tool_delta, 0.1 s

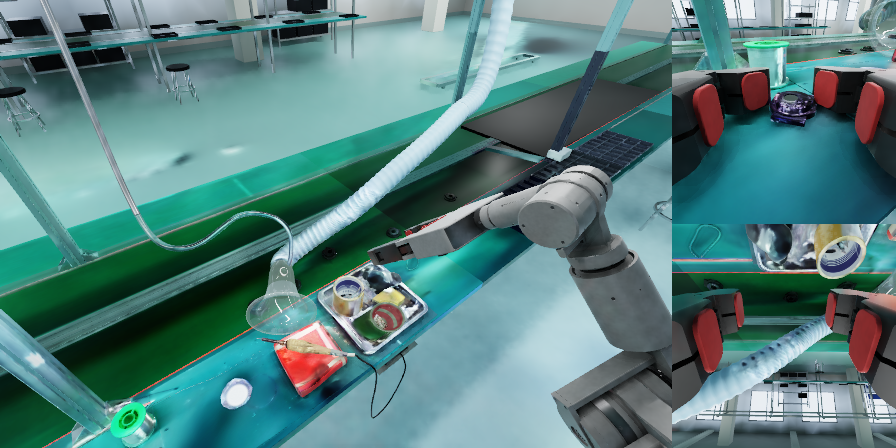R 145 563 598, -39 74 55, -81 1 -58, 106. L -399 766 196, -14 16 98, 99 4 14, 21. Base. Camera 789, 0 63 77, 100 1 0

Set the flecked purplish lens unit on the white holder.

R500500500500500500499 L505501500500500500491
